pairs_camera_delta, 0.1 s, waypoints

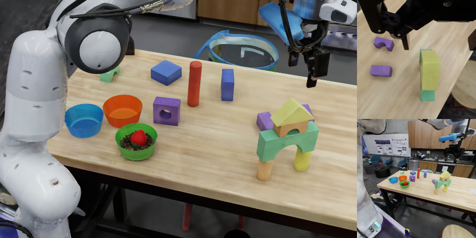R 286 -99 1166, 0 77 63, 30 60 -74, 88. Camera 983, 0 -77 -64

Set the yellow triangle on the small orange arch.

done
